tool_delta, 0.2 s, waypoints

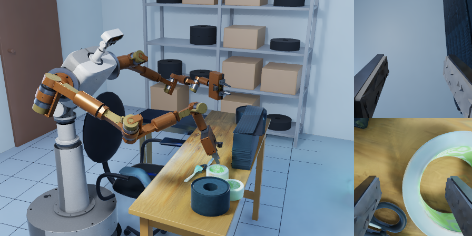R 192 799 1619, 42 91 -4, -9 0 -100, 42. L 292 584 2064, 56 2 -83, -1 100 1, 36. Camera 875, 0 34 94, 100 0 0

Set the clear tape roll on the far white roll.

R494497509500500501499 L500500500500500500499
